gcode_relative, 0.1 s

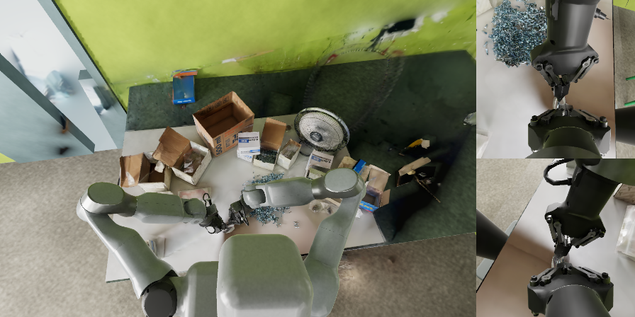R 289 37 79, -20 36 -91, 86 50 1, 2. L 271 45 72, -5 -48 -88, -93 -29 21, 1. Camera 42 9 1288, 45 -2 -89, -1 -100 1

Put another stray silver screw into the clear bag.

T1 G91 G1 X0.3 Y0.3 Z0.4 A0.0 B0.0 C0.0 S0.0
T2 G91 G1 X0.0 Y0.0 Z0.0 A0.0 B0.0 C0.0 S0.0
